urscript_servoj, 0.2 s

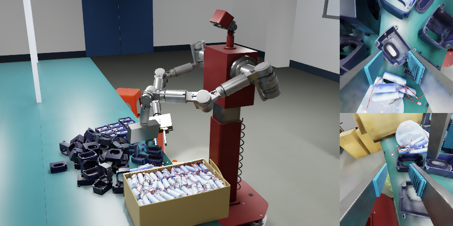R joints 165 -88 -27 63 0 12 -86, 429 115 74, 17 85 -50, 94 -30 -19, 38. L joints -152 -101 141 -32 -50 77 48, 541 147 62, 4 -25 -97, -99 -16 0, 42. Camera 943 1681 840, -32 -88 -34, -94 34 0
servoj([2.8875, -1.5376, -0.4768, 1.0934, 0.0063, 0.2083, -1.4965]) # right
rq_move(123) # right
servoj([-2.6559, -1.7543, 2.4651, -0.5663, -0.8795, 1.3421, 0.8341]) # left
rq_move(109) # left

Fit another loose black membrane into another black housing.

servoj([2.8899, -1.5254, -0.4540, 1.0902, -0.2193, 0.2497, -1.2760]) # right
rq_move(121) # right
servoj([-2.6509, -1.7481, 2.4676, -0.5777, -0.8790, 1.3434, 0.8318]) # left
